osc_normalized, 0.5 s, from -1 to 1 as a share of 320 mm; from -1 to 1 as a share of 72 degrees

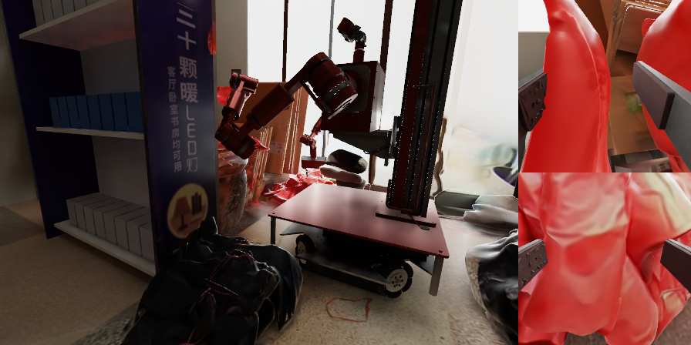R 335 -607 224, 11 -57 -82, -98 -20 1, 94. L 543 23 719, 53 -83 -14, -7 12 -99, 57. Camera -194 1065 626, 49 -84 -22, -86 -51 1

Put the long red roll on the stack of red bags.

[-0.007, 0.027, -0.085, 0.001, 0.000, 0.000, -1.00, 0.000, 0.000, 0.000, 0.000, 0.000, 0.000, 0.65]
